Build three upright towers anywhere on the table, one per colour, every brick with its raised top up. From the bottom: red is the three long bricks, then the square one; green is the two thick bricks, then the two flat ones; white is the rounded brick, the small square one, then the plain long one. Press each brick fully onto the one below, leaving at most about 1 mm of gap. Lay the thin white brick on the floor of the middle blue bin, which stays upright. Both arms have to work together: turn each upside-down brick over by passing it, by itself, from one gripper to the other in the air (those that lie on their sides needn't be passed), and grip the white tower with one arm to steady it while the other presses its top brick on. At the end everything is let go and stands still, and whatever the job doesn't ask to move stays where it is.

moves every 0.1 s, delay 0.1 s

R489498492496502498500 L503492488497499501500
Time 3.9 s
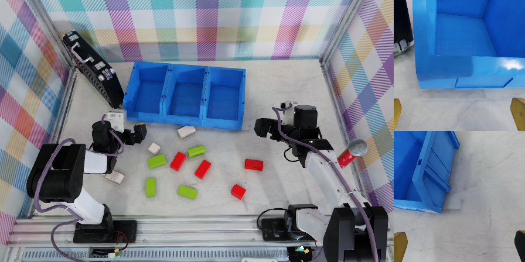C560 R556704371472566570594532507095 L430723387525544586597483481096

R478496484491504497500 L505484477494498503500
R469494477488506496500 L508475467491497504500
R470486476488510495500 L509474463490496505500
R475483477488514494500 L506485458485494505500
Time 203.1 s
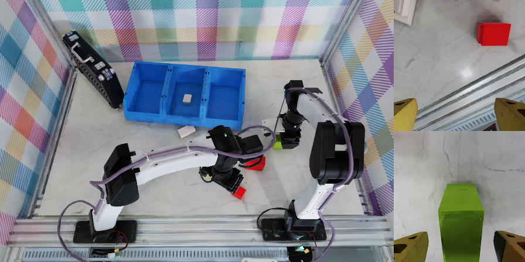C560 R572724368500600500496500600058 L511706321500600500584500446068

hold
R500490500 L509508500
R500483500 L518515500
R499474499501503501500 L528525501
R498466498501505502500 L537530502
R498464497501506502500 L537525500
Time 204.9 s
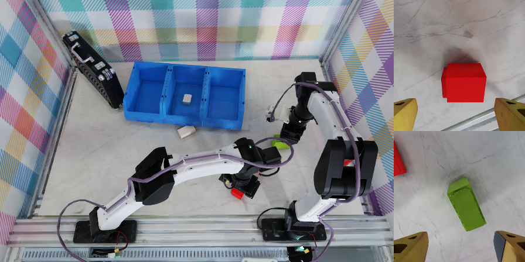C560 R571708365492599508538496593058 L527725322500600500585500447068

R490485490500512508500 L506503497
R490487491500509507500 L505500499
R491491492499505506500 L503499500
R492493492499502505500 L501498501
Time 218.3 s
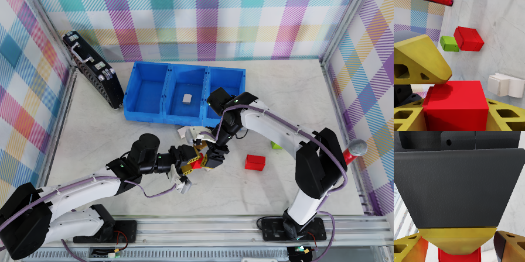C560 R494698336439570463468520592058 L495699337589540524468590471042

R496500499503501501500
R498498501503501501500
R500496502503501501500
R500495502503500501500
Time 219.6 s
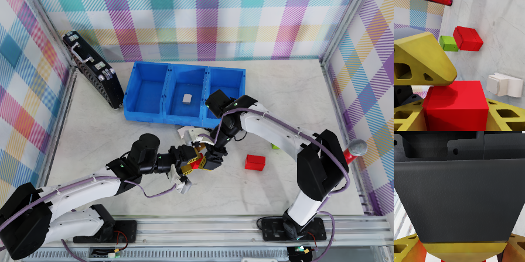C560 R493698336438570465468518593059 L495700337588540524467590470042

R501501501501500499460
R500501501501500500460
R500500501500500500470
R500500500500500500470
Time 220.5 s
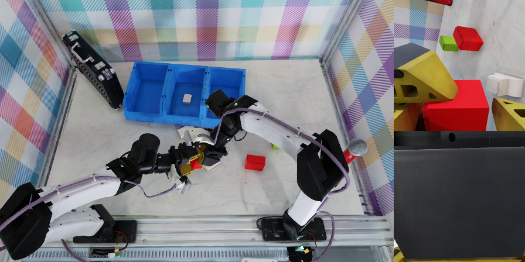C560 R494698336438571465468518593031 L495700337588540524467590470064

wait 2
R501499501 L493497497
R503497501 L485493495
R511498503501502498490 L478491494499500499500
R519499505502504497490 L475495491497500499500
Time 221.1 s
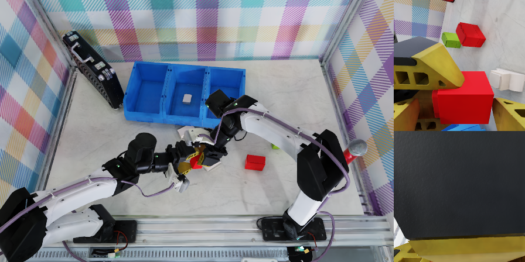C560 R494698336438571465468518593031 L491695338588538528470591470065

R533503507504507493490 L481506493492500499500
R544509507504509490490 L488515495489498498500
R546512506503509488490 L493524496486498498500
R547514504503509487490 L495526498484496497500
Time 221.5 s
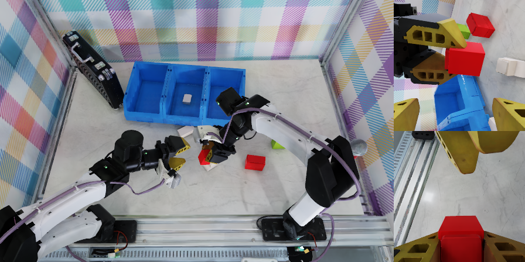C560 R502698339438574475476513596031 L486693339588536532474591467065

R548516503503510486490 L498522503484495494500
R551517503503510485490 L500519506485494493500
R539513501502507488490 L501515503489496493500
R538513502502507488490 L501512503490495493505
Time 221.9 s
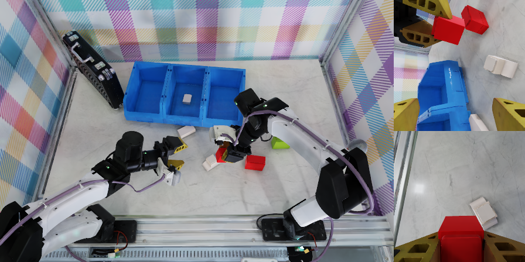C560 R517701342445583488490508599031 L484698342586538534481585451065

R542515501502508488490 L501512505489494492505
R549516502502510487490 L500515509488492492500
R539512501501507489490 L499515507490494494500
R537514501501507489490 L498514508490492494505
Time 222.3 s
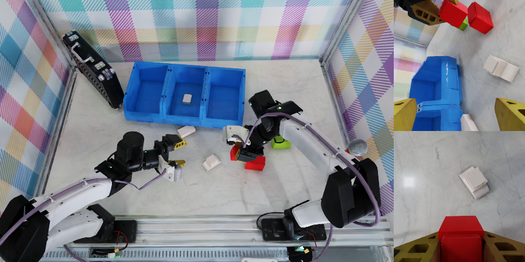C560 R527703344451587497500504600031 L484700344586537536489582443069

R539519501501507488490 L498514511489490493505
R541520501501508488490 L497516512488490493500
R534520503502507490490 L496519515486487492500
R527521505502505492490 L495519517485485491500
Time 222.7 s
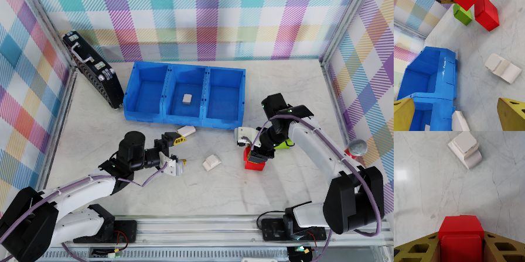C560 R539708345460592502510502599031 L484703349584536540500574433073

R518517504501503494490 L495519519483484490508
R511510505502501496490 L495519520482482489508
R506505505502500497490 L494518521482482488507
R505505503 L495517521482482488500
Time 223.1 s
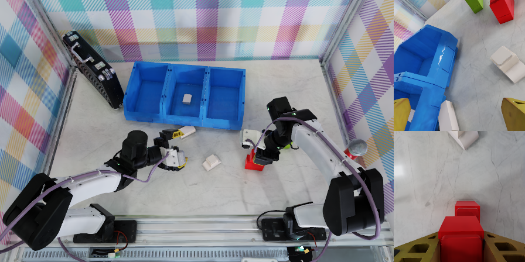C560 R542711346464593504513500599031 L483708355580537547518560422082

R504505502 L494516521483481488500
R504504501 L495515522483481488500
R503504501 L495512523484481487500
R503503500 L496511525484481487500
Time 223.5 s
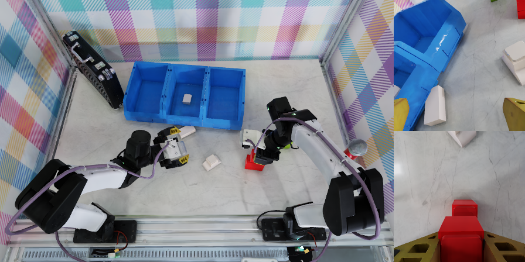C560 R543712346465593505513499599031 L482714359575541552534544417083

R501502500 L497507527485481486500
L498506528485481486500
L497507527485481487500
L497509526485481488500
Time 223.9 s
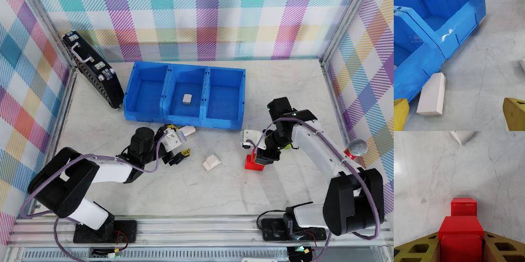C560 R543712346465594505513499599031 L481718366569544558553524419083

L497506518490486491500
L497510514491488492500
L497512511492490493500
L497513512493491494500
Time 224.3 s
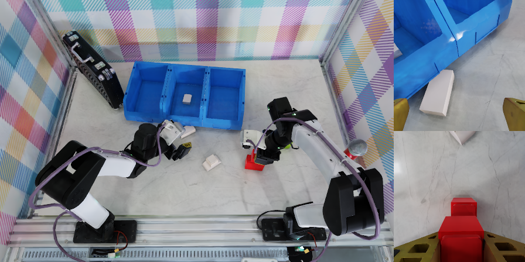C560 R543712346465594505513499599031 L480721371564547561566508425083

L498509511496493495500
L499506510498495496500
L501506508500496496500
L501507507501497497500
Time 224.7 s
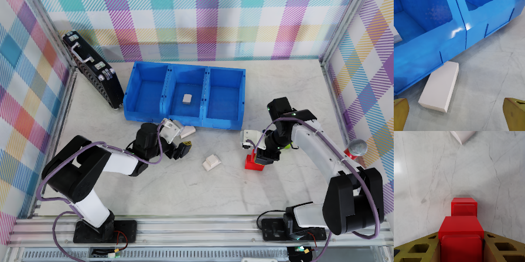C560 R543712346465594505513500599031 L479724373562549562570501429083

L500508506501497497500
L500506505501498498500
L500503505502498498500
L500501504503499498500
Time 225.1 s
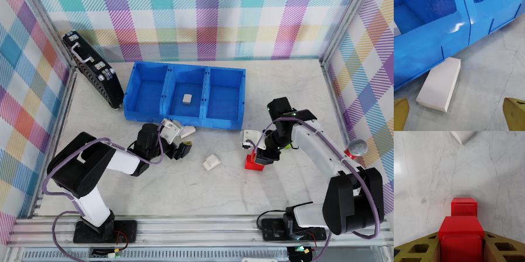C560 R543712346465594505513500599031 L479727374561549562571499430083

L501501504503499499500
L500501503503499499500
L500501503
L500501502
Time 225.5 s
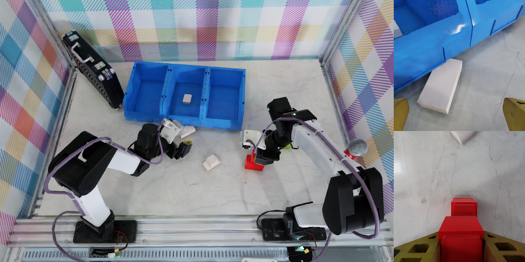C560 R543712346465594505513500599031 L480727375561548563572500430083

hold
hold
L499502498
L499503497
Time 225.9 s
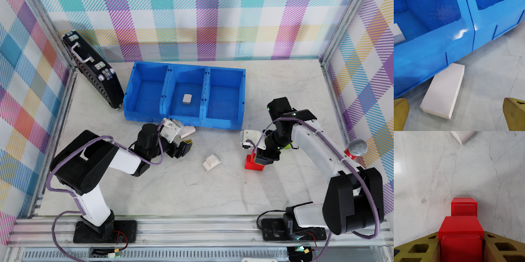C560 R543712346465594505513500599031 L480726376561546564572501431083

L499504497
L499505497
L499505497
L499504497
L499503497
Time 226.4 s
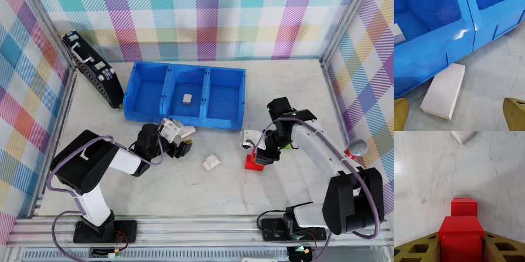C560 R543712346465594505513500599031 L480726376561546564572501431083

L500502498
hold
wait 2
R501503501 L502505502
R503505502500501499490 L504510504
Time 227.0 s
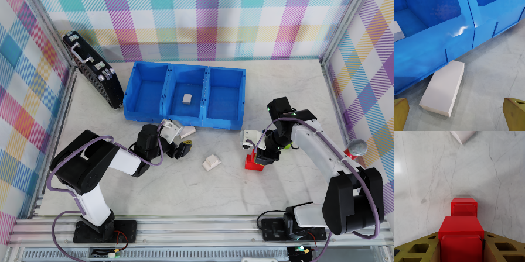C560 R543712346465594505513500599031 L479727375561547564572500431083

R504507502 L505512506
R504508502 L506507508
R505509501500502498490 L508499511503500498500
R504508499 L508492512504500497500
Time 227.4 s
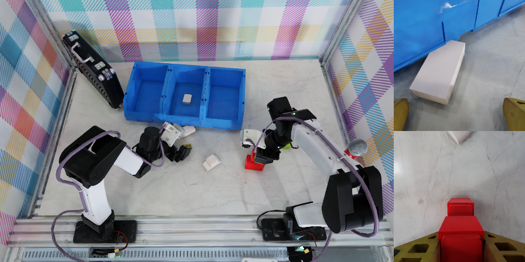C560 R543713347465594505513499599031 L479734374559551562573499431083

R504508498 L509491513505500497500
R504508496 L510492513505500497500
R504508495 L510495513504500497500
R504508494 L510495512504501497500
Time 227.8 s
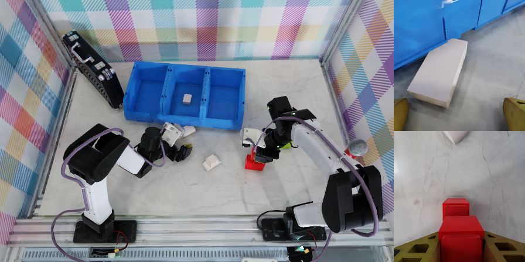C560 R543713348466594507513498599031 L479735376559551563573499432083

R504508494497501499490 L509494510504501497500
R504506495 L508494507503501498500
R503503498 L507494506
R501502499 L507494506
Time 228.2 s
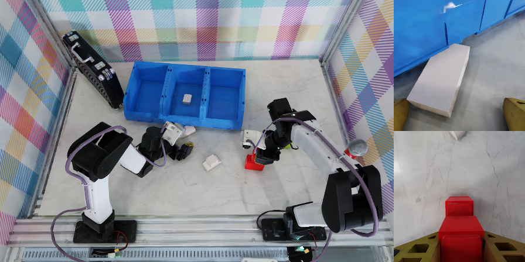C560 R544715347466594506514499599031 L480736377560549564573499432083

L507494505
L507494505
L506495504
L505497502
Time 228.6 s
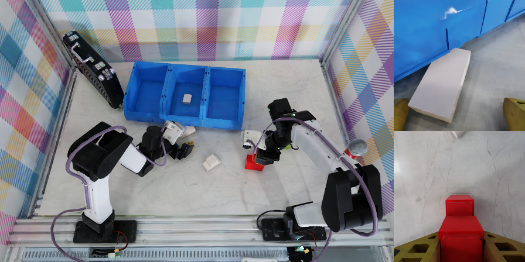C560 R544715347467594505514500599031 L481735378560548564573500432083

L503499500
L502499499
hold
hold
